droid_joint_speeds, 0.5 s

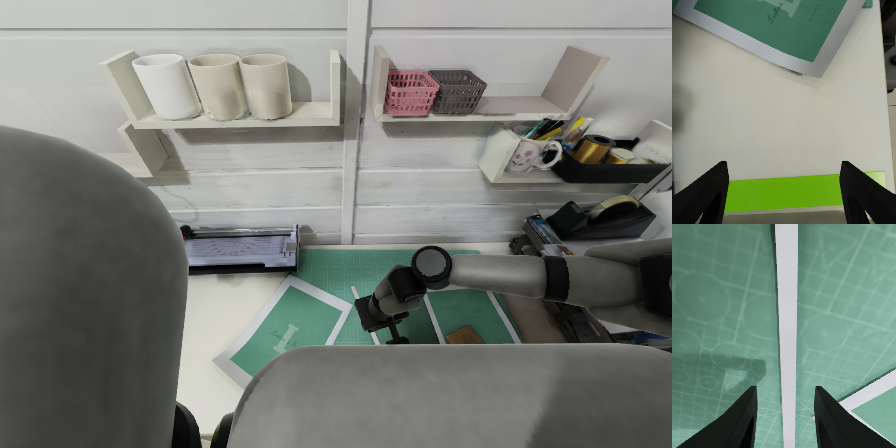R joints -37 44 -77 -114 -77 -32 -61, 325 -37 55, 12 5 -99, -29 96 1, 30. L joints -54 98 -74 -84 29 -43 -70, 302 431 266, -2 -53 -85, -100 3 0, 60. Torso joints 702. Base. Camera 62 60 656, 70 -1 -71, -1 -100 0

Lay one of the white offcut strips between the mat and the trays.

[0.00, 0.00, 0.00, 0.00, -0.01, 0.02, -0.01, 0.67, -0.02, 0.02, -0.01, -0.04, 0.02, 0.04, -0.02, 0.33, 0.000, 0.000, 0.000, 0.000]
